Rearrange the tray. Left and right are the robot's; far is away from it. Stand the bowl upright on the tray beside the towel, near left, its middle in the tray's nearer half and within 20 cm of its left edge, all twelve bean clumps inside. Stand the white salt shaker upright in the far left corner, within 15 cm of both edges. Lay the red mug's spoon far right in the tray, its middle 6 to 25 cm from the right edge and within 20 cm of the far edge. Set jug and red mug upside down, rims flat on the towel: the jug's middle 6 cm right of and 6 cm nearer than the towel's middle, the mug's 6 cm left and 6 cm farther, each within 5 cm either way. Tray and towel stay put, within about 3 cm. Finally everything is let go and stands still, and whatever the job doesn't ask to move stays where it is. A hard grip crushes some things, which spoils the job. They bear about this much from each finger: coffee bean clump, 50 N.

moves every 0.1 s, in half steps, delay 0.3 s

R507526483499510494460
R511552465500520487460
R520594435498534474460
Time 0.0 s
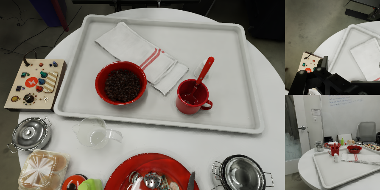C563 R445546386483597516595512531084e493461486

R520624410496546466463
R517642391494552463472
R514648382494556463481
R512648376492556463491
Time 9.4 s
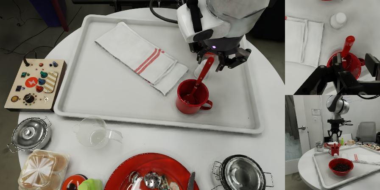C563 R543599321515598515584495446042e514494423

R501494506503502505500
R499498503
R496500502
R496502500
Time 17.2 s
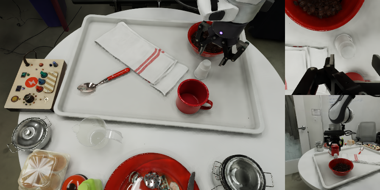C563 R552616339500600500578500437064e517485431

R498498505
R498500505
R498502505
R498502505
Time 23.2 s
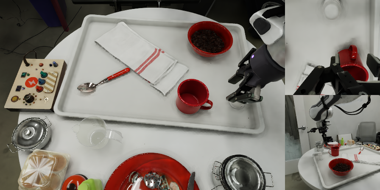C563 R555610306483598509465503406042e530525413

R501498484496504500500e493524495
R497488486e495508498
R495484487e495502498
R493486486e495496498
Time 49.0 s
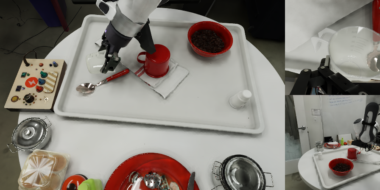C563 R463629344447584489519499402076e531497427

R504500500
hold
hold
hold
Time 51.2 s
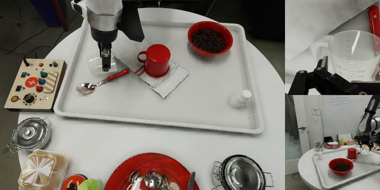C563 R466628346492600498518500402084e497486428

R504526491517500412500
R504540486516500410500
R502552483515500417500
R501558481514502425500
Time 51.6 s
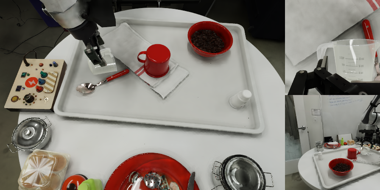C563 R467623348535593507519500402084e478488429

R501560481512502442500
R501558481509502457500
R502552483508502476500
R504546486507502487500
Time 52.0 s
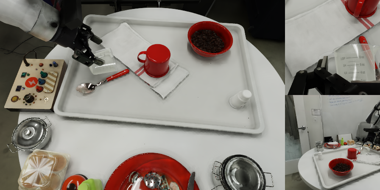C563 R468623349568572513519499402084e464499426

R504540491505500493500
R504536495505502497500
R500538500505502497500
R499540503506502499500
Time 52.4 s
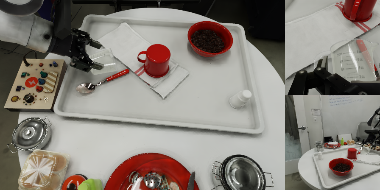C563 R468625347575565514520498402084e458508424

R500540504506502499500
R499532503506502499500
R498518501
R499504498
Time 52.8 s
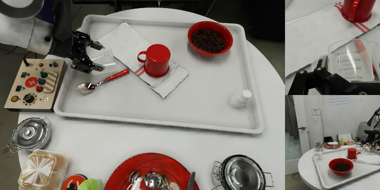C563 R468627346576564514520498402084e458510423

R498494496
R501492497
R500492500
R500496504
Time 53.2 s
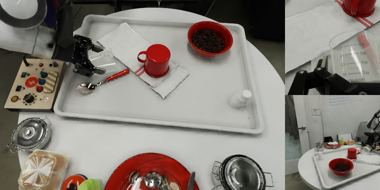C563 R468630346576563515519500402084e458513421

R499496507
R499496507
R501496506
R503496505
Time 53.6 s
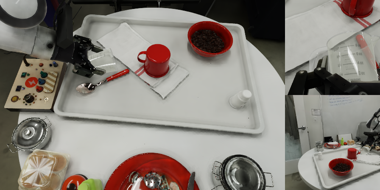C563 R468630346576563515519500402084e458513421

R503496505
R495500503
R486502503
R488504502
R489504501
R493502499
R495502498
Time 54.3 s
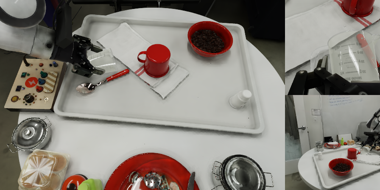C563 R467630346576564515519501402084e458513421

R495502498
R495502498
R495504498497500499460
R496504497497500499460
R498504496497500499460
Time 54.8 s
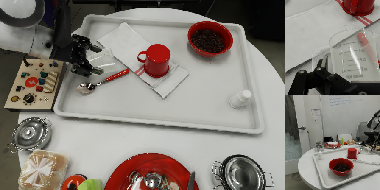C563 R466630346576564515519501402084e458513421

R501504497497498499460
R504478500498498505460
R506450503497498511460
R512444519493498533490
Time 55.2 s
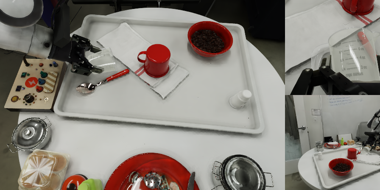C563 R466630347576564514518501402073e458513422

R518444538490500557490
R528452558488500576490
R538454577488500588490
R541458591486502593490
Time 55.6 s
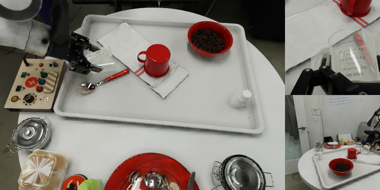C563 R465626344570571512519498402073e462505424

R537462600484502594490
R532466603484502590490
R527470599482504586490
R523476587481504576490
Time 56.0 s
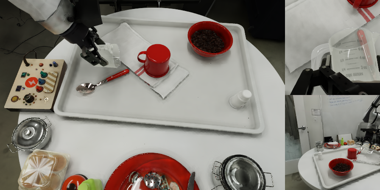C563 R470622349532594507520500402073e479486431

R524480576479502568490
R525486564481502558490
R525488557480502551490
R530494552480502551490
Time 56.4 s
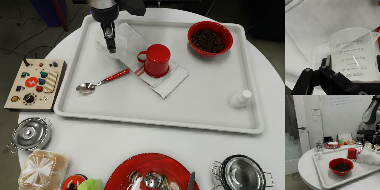C563 R473620360488599502520504402073e496475440

R533498550479500554490
R538508555480500560490
R537520557482500568490
R531540545486500555490
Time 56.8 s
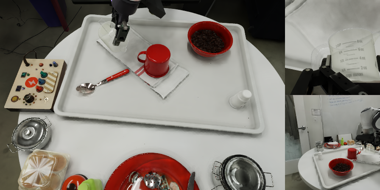C563 R475619366457590494519502402073e508474444

R521556532488500538490
R504556516495500521490
R490544503497500511490e564546475
R489526497e540530486
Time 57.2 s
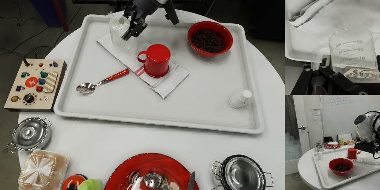C563 R482623373433573488519500402073e522477444

R498514496
R507510501
R511510503499498494490
R512510505501498493490
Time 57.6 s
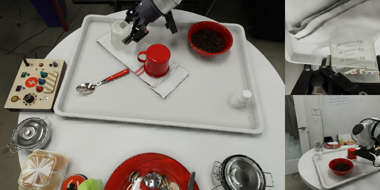C563 R479627373427567487518501402073e530483440

R511510508501498493490
R508508511
R505506513
R502506512
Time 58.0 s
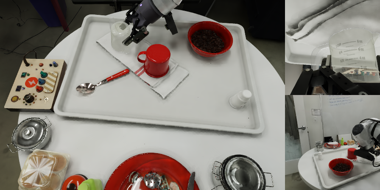C563 R480627372428568486519500402073e531483440

R501504511
R501504511
R500502509
R502502508
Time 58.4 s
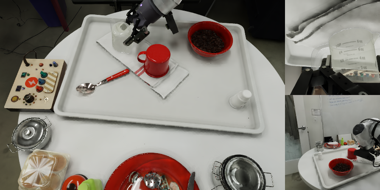C563 R480628373429569486520499402073e531483440

R502502508
R501502506
R501502506
R501502506
R500500504
R500500504
R502500504
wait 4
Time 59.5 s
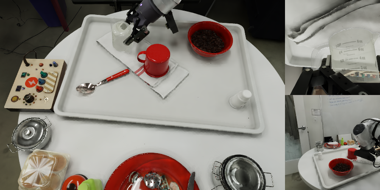C563 R480628374430570486519500402073e531483441

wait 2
R502500499500500500514
R501500497500500500511
R524478503500500500511
R545454503498500501507
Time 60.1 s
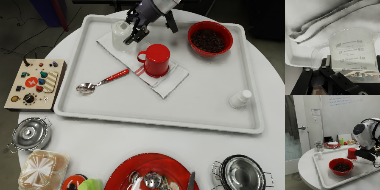C563 R480628374430570486519500402073e531483441

R571404501
R589362505
R576340507
R555334510
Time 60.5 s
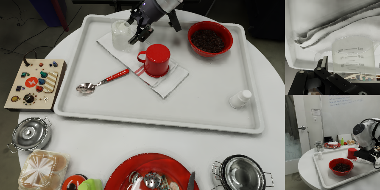C563 R486627376431571487519501402084e529480444

R523364510
R502394508
R491432505
R488458502
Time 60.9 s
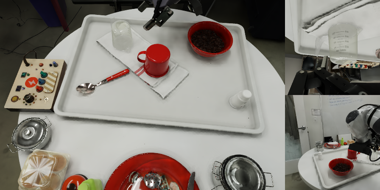C563 R498608376430570485521500402084e522471455

R486472499498504505500
R486478494499504507500
R486478491497504508500
R486476491497504508500
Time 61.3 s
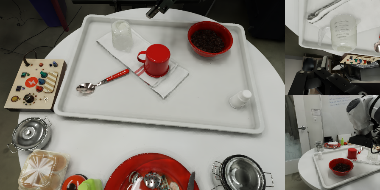C563 R499602378432572486521500402084e514466461

R492478489497504506500
R495482487
R498488488
R500494491
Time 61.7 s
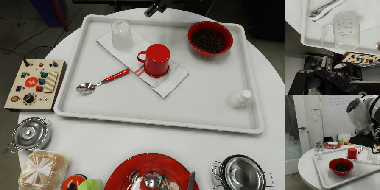C563 R497601379430570487519501402084e514466461

R500498496
hold
hold
hold
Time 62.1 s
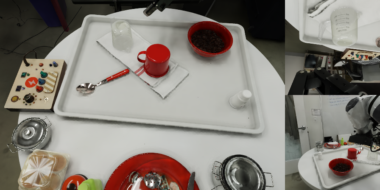C563 R497599377429569487519500402084e514466461

hold
hold
hold
hold
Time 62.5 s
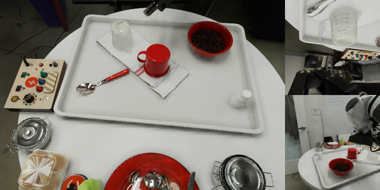C563 R497599377429569487519500402084e514466461

hold
hold
hold
hold
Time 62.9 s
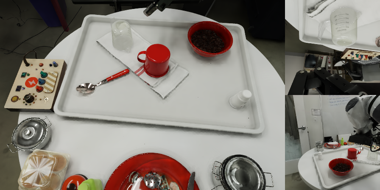C563 R497599377429569487519500402084e514466461

hold
hold
hold
hold
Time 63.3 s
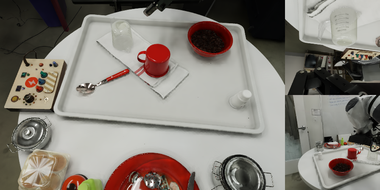C563 R497599377429569487519500402084e514466461

done
